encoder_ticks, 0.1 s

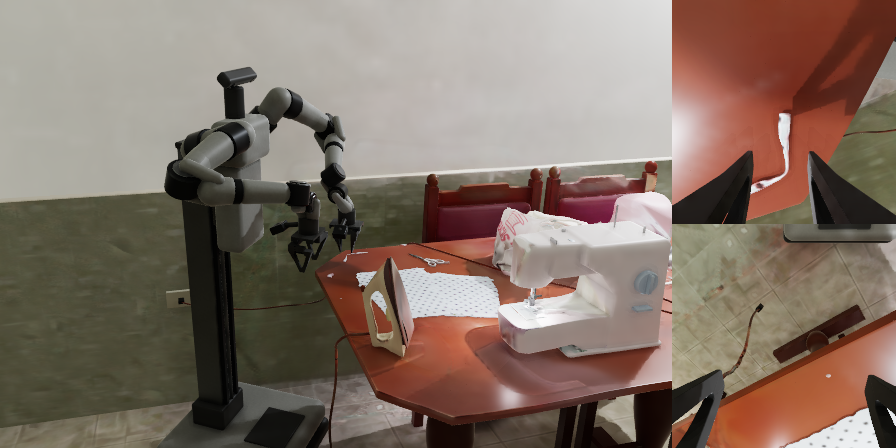R joints -19 80 -28 -140 -34 -47 -78, 294 -184 122, -2 0 -100, 0 100 0, 89. L joints -45 55 -77 -130 0 70 -40, 299 130 42, 0 -1 -100, -100 -10 0, 35. Camera 905 -1661 818, -32 88 -34, 94 34 0
1830,2956,1730,459,1662,1513,1160,89,1539,2671,1167,569,2053,2841,1593,35

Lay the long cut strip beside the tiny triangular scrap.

1830,2956,1730,459,1662,1513,1160,89,1540,2659,1160,579,2050,2841,1592,36
